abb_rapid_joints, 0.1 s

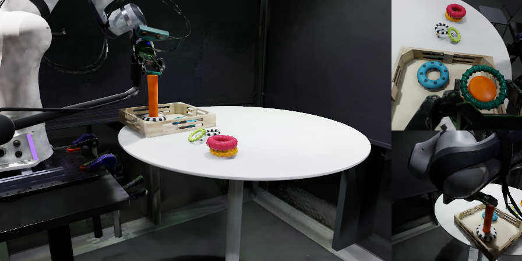R joints 33 46 14 -74 -39 72 -46, 514 261 204, -10 -81 -58, -98 -2 19, 64. Camera -48 -1037 359, 49 83 -27, 86 -50 0
MoveAbsJ [32.9,45.6,13.9,-74.4,-39.2,72.2,-45.6], vmax, fine, tool0;
g_MoveTo 63.7;

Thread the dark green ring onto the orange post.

MoveAbsJ [33.4,46.1,13.4,-73.7,-39.4,72.1,-45.7], vmax, fine, tool0;
g_MoveTo 23.1;
